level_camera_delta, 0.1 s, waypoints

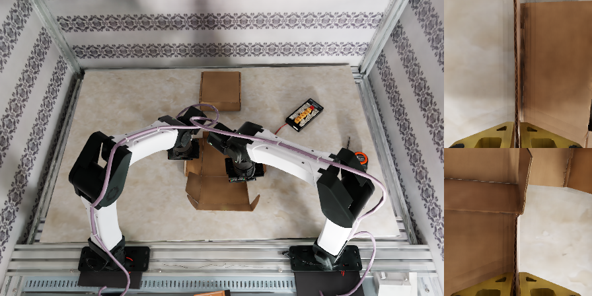R 56 859 395, 8 99 10, 99 -9 8, 1. L -138 924 511, -4 96 26, 100 5 -1, 1. Camera 966, -1 87 50, 100 2 0

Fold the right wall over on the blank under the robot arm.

R496504516525505503499 L500500500500500500499
